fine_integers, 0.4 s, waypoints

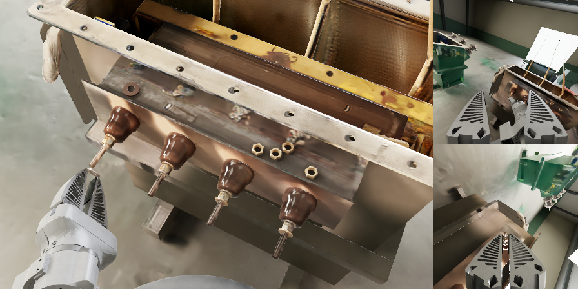R 509 189 782, 84 20 -50, 26 65 71, 16. L 353 263 976, 93 0 -37, 13 -94 32, 119. Camera 246 -39 1433, 47 5 -88, 10 -100 0
50869,18892,78209,7712,20345,7034,1596,35304,26251,97559,24166,4350,16314,11927

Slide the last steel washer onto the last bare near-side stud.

51544,20040,76957,7700,20333,7043,1157,35304,26252,97559,24166,4350,16314,11923
